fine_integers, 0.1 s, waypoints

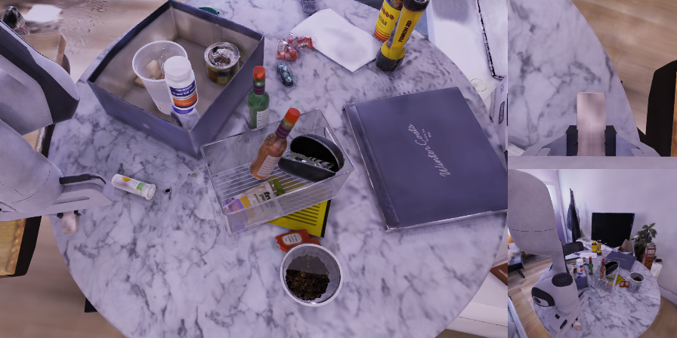R 255 -186 56, -1 -1 -100, -100 -10 1, 23. Camera 593 -433 670, 3 45 -89, 100 -7 0
25451,-18612,5621,23235,-21029,-1,2251

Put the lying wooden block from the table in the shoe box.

26092,-16526,11029,23090,-21264,-123,1928
